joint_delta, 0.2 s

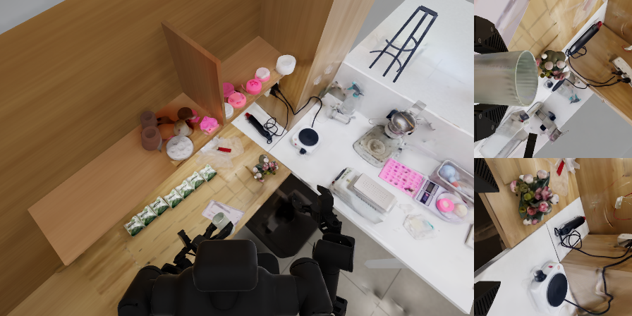R joints 27 -11 -35 -155 -6 67 43, 383 -339 154, 80 23 -56, 28 -96 1, 108. L joints 50 19 -12 -134 37 11 -20, 256 10 97, 69 -71 -17, -45 -59 67, 59. Camera 64 -39 1214, 41 0 -91, -2 -100 -1

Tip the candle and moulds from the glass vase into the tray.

L455504463514547518538459
